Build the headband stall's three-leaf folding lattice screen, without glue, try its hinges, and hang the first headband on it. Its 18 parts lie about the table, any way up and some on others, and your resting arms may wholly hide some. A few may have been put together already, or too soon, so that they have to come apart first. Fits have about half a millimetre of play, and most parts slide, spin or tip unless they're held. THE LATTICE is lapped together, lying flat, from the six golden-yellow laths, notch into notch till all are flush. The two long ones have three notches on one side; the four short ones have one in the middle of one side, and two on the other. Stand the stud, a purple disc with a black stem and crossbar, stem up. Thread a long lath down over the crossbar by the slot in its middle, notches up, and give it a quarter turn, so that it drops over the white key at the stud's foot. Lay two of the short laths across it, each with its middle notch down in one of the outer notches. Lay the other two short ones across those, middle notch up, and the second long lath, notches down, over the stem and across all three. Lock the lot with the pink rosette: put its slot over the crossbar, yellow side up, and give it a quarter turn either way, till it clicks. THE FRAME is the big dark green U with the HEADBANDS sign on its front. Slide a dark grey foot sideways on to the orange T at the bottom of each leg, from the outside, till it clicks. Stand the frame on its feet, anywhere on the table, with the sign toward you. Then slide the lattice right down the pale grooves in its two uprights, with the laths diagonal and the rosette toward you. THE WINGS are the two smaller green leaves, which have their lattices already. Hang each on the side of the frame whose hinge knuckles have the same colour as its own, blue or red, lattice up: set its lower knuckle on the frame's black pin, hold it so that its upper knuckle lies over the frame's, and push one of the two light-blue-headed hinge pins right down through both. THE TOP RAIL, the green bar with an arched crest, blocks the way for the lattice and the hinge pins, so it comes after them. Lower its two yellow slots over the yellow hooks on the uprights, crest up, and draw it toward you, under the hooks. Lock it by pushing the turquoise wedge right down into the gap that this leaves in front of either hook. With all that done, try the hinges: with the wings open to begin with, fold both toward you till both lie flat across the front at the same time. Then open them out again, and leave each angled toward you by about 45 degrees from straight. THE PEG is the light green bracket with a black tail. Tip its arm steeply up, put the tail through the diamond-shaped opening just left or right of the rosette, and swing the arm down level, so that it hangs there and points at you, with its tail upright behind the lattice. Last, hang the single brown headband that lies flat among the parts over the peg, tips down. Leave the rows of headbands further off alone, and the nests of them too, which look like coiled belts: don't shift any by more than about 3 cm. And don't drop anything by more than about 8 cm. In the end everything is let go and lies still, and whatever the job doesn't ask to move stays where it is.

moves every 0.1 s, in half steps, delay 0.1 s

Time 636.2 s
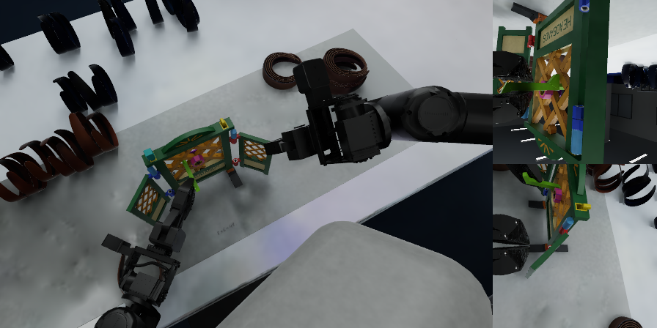C568 R511655323456585530585528544000e624595295 L466674310530505595498400506011e420636173

L501512498
L501512498504498501490
L500512500506500502490
L500514500504500501490
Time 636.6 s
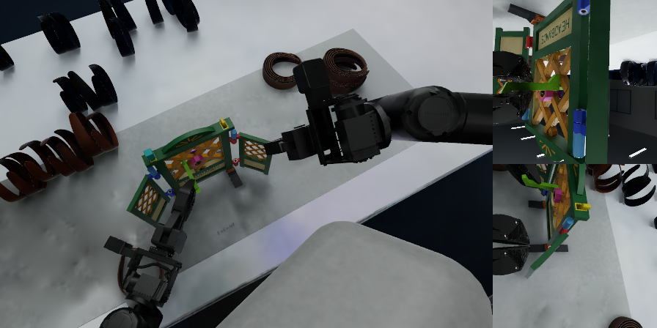C568 R511655323456585530585528544000e624595295 L466675310529502596499400503011e421637173

L500508500
hold
hold
hold
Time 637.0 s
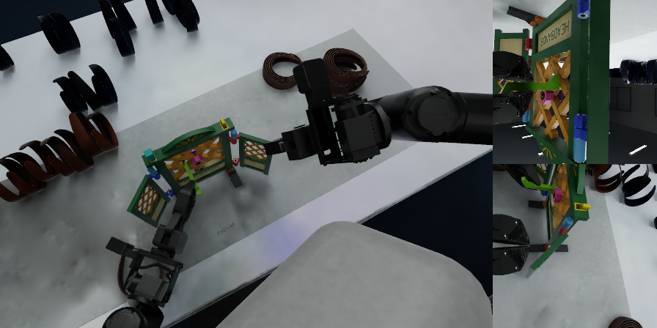C568 R511655323456585530585528544000e624595295 L466677309529501596499400501011e422638174

L500500500500500500518
L500500500500500500518
L500500500500500500514
L500500500500500500506
hold
